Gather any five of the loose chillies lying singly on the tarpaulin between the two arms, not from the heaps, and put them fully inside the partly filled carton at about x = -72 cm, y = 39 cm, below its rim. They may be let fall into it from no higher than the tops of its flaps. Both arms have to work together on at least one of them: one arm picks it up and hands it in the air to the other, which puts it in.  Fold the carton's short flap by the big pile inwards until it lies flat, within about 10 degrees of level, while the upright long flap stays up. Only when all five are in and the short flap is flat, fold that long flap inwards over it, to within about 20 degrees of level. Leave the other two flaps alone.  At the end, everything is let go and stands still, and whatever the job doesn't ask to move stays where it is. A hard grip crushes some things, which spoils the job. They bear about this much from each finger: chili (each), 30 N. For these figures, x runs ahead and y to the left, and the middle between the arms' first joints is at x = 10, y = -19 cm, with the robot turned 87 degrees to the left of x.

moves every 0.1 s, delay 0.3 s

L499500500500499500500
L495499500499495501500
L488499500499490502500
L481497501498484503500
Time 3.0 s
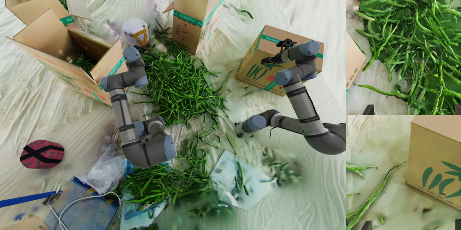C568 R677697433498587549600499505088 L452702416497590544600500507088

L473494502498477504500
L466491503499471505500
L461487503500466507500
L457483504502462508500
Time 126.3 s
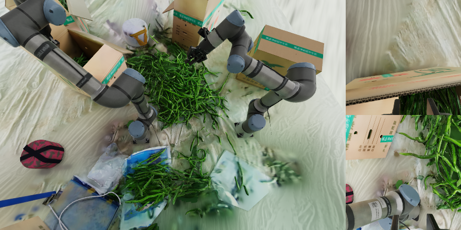C568 R527664399439579489578562513033 L347643394469595495415475546033

L503498496
L502499498
hold
hold
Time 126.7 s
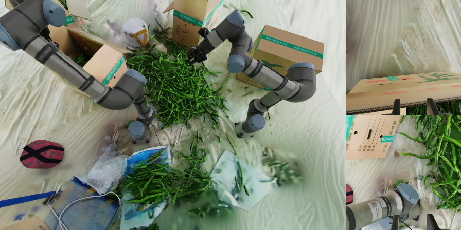C568 R527664399439579489578562513033 L349641389469595495414475544033

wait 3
L499507501503499497500
L499513501506499495500
L498518501508499492500
L498521501510499491500
L498517500508500493500
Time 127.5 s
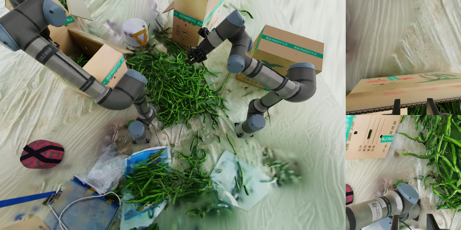C568 R527664399439579489578562513033 L350642389471596496413475543033

L498518500508500492500
L498519500509500492500
L498521500510500491500
L498523500511500490500
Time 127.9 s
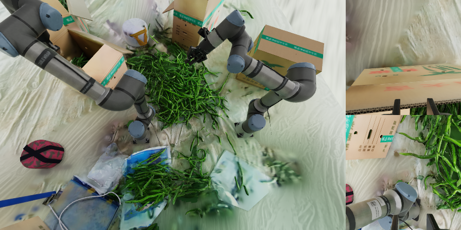C568 R527664399439579489578562513033 L349646389477597503411478541033

L498518500508500492500
L498518501509500492500
L498519501509500492500
L499521501510500491500
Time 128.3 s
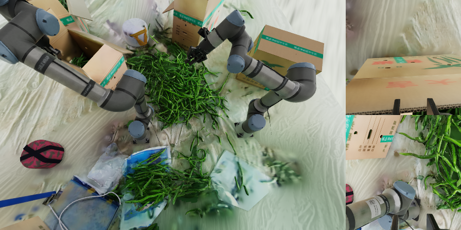C568 R527664399439579489578562513033 L349651389485598511410482539033

L499522502511500490500
L501521506511501489500
L503519510512501488500
L504518513513502488500
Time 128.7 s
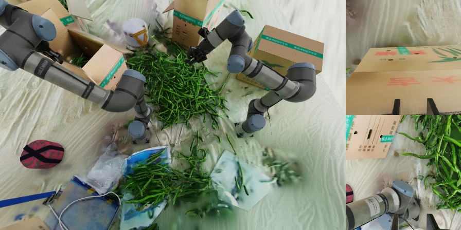C568 R527664399439579489578562513033 L348656389492598518409485538033

L504515513511501489500
L505512515509501491500
L506509517508501492500
L507507520507501493500
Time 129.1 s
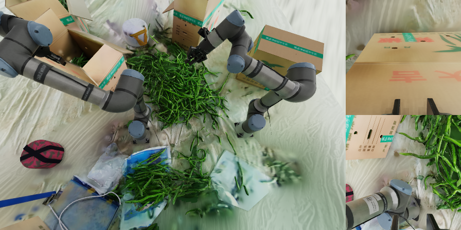C568 R527664399439579489578562513033 L349661392502596528408490538033

L508506521506501493500
L509505522506501493500
L509505523505501494500
L508504521505501494500
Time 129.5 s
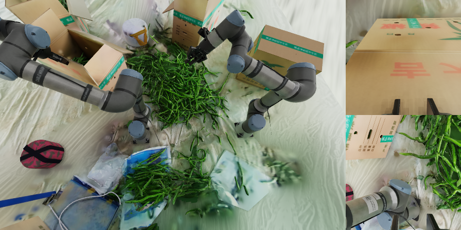C568 R527664399439579489578562513033 L351662396508594534408494538033

L508506521503501495500
L508507521502501496500
L508509521
L508510521
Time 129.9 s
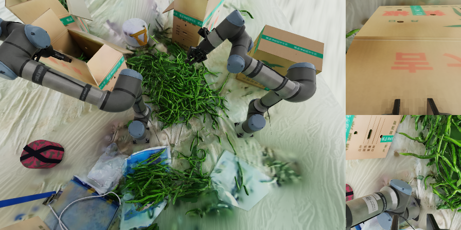C568 R527664399439579489578562513033 L353663401513591538408497539033

L508510522499501499500
L508510522
L508510522
L507509519499501499500
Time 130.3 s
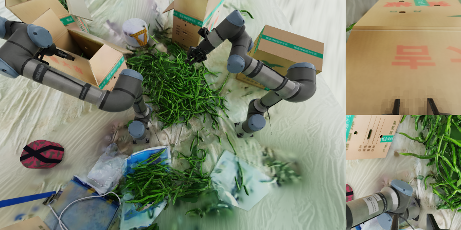C568 R527664399439579489578562513033 L355665406515591539408498540033

L506511518
L506512518498500499500
L506514518
L506515518497500500500
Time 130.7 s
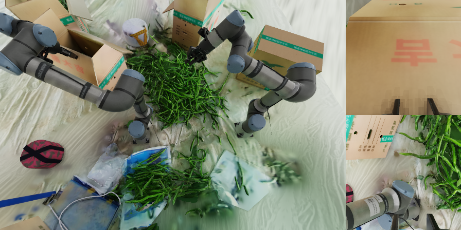C568 R527664399439579489578562513033 L357667411516591538409499541033

L506516518497500501500
L506517518497500501500
L506517518497500501500
L505515516
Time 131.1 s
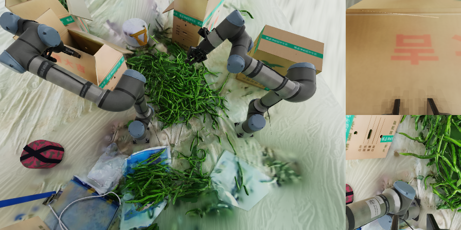C568 R527664399439579489578562513033 L359671415516592537409500541033

L505516515497500501500
L504517514497500501500
L504519514496500501500
L503520514496500502500
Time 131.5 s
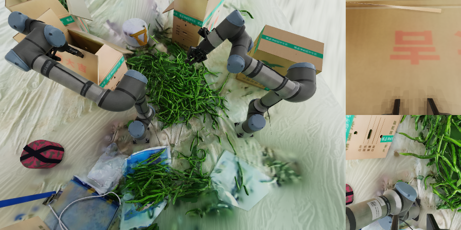C568 R527664399439579489578562513033 L360674419516592535409500541033

L503521514496500502500
L503521514496500502500
L503521514496500502500
L503519512496499501500
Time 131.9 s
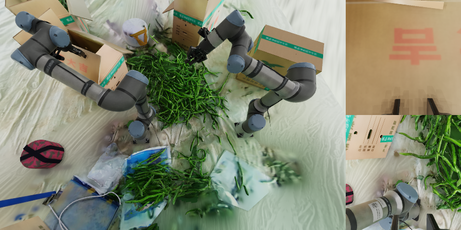C568 R527664399439579489578562513033 L361679423514594532409500541033

L503520511497499501500
L502521510497499501500
L502522510497500501500
L502523510497500501500
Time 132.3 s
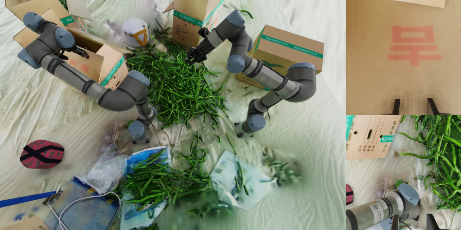C568 R527664399439579489578562513033 L362683426513595529409500541033

L501523510496500502500
L501524510496500502500
L501524510496500502500
L501522509497500501500
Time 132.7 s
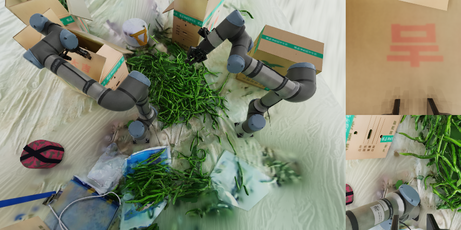C568 R527664399439579489578562513033 L363688428512595527409500541033

L501519506
L500517504
L500512502
L500508501
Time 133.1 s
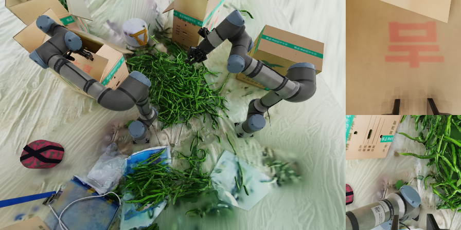C568 R527664399439579489578562513033 L363694430511596524409500541033

L500499501
L500491500
L499484500
L499479500
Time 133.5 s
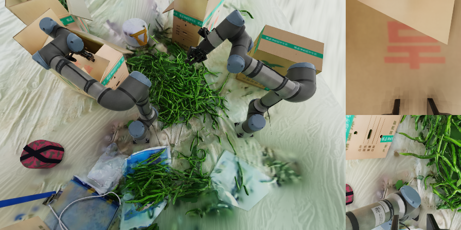C568 R527664399439579489578562513033 L364696431511596524409500541033

L499482500
L499481500500500500540
L499480500500500500540
L499478500500500500540
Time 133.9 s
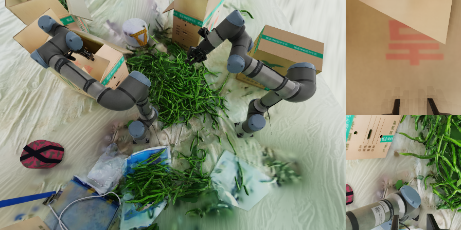C568 R527664399439579489578562513033 L364693431511596524409500541033

L499476500500500500540
L499475500500500500540
L499475500500500500530
L499479500500500500516
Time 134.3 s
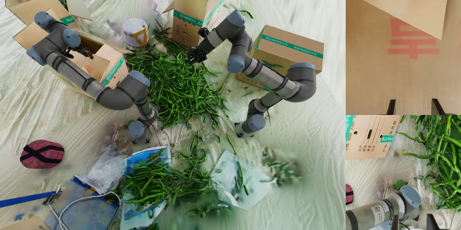C568 R527664399439579489578562513033 L364688431511596524409500541058

L499485500500500500515
L499490500500500500509
L499494500
L499497500
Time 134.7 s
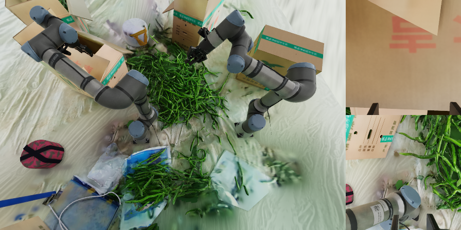C568 R527664399439579489578562513033 L364682431511597524409500541085

hold
hold
hold
L499500500498500501500
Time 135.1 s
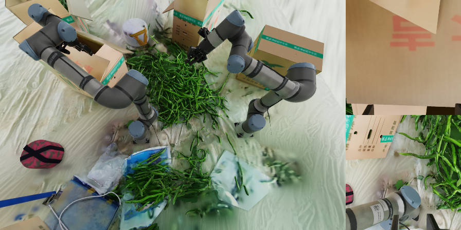C568 R527664399439579489578562513033 L364681431511597524409500541088

L497504501495501502500
L495508501489501503500
L492512502482503505500
L488515504475504507500
L484517506470506510500
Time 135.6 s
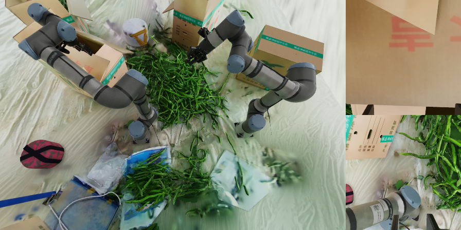C568 R527664399439579489578562513033 L363682431510597521409501541088

L481516510465507514500
L478514516463509518500
L477509523462511522500
L477505531463513525500
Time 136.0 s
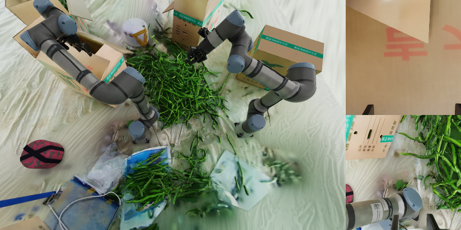C568 R527664399439579489578562513033 L360685432504600500410504544088

L479500538465514528500
L482495544468515529500
L487492548472515528500
L491491548476515526500
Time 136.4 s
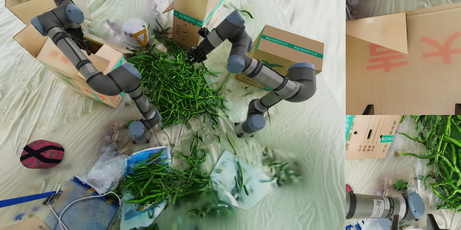C568 R527664399439579489578562513033 L354688437485594469414503551088

L495491543481513522500
L498493534487510516500
L499495523492507511500
L500497514495504506500
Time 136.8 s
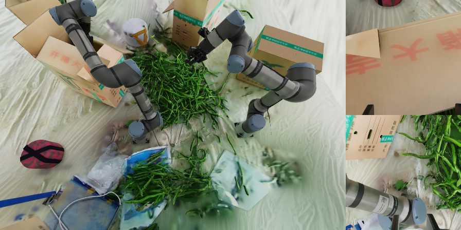C568 R527664399439579489578562513033 L351686448460578452421497561088

L500499507498502503500
L500500504
hold
hold
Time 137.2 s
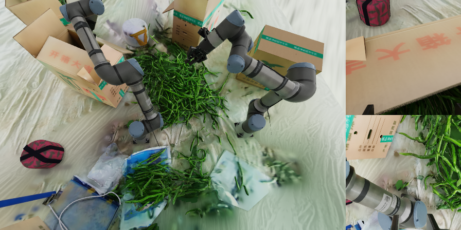C568 R527664399439579489578562513033 L350685453451571450425495566088

hold
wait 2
L500506500500500500460
L499512500500500500460
L499512499500500500460
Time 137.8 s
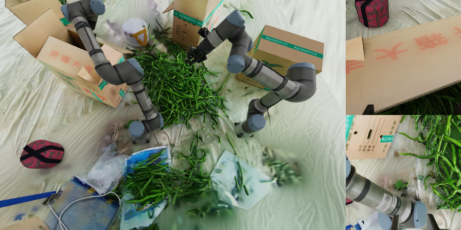C568 R527664399439579489578562513033 L350685454450571450425495566088

L498514499
L498516499500500500460
L498514499500500500460
L497516499500500500473
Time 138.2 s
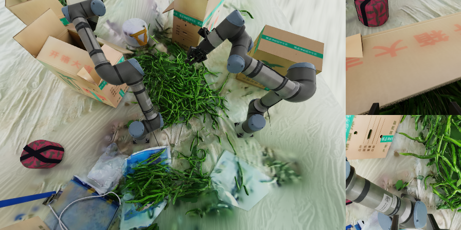C568 R527664399439579489578562513033 L350688454450571450425495566063

L497517499500500500473
L497514498500500500478
L497516498500500500491
L497517498
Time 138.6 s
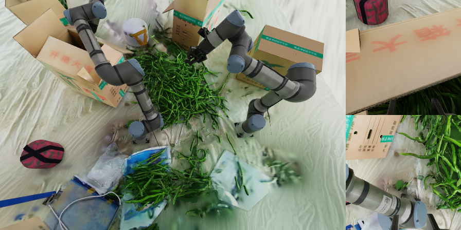C568 R527664399439579489578562513033 L350692455450571450425495566030

L498514499
L495514496
L493514493
L491515489
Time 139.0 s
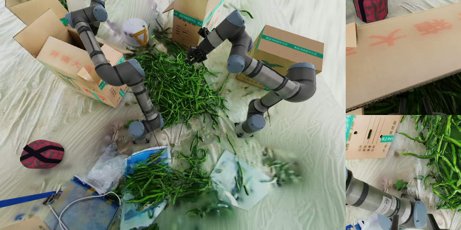C568 R527664399439579489578562513033 L349696455450571450425495566021

L492511490
L491511489
L490512489
L489513488
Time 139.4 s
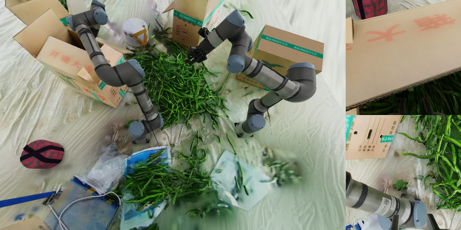C568 R527664399439579489578562513033 L347700453450571450425495566021

L491510490
L494501491
L496492492
L498484492
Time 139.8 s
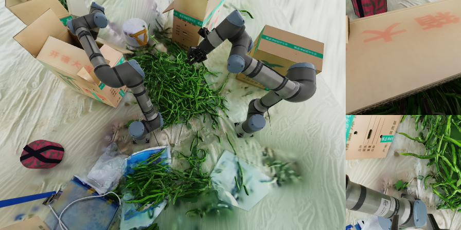C568 R527664399439579489578562513033 L345703451450571450425495566021

L499479492
L499476492
L499474491
L498474490
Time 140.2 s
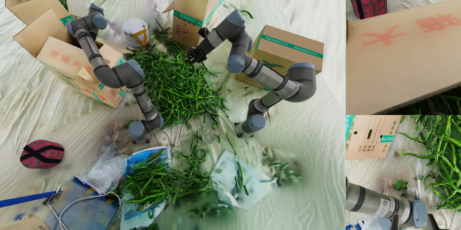C568 R527664399439579489578562513033 L344701449450571450425495566021

L498474489
L498475489
L498475488
L497475488
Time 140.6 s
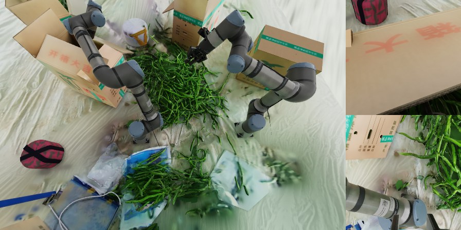C568 R527664399439579489578562513033 L344696448450571450425495566021

L497475488
L497475488
L498480490
L498481489
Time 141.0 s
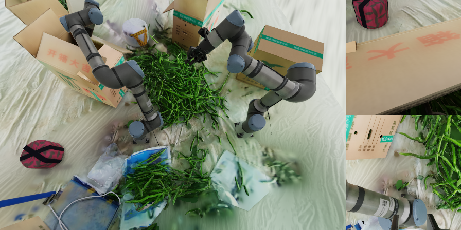C568 R527664399439579489578562513033 L343691445450571450425495566021

L497481488
L496480486
L496479485
L495479484
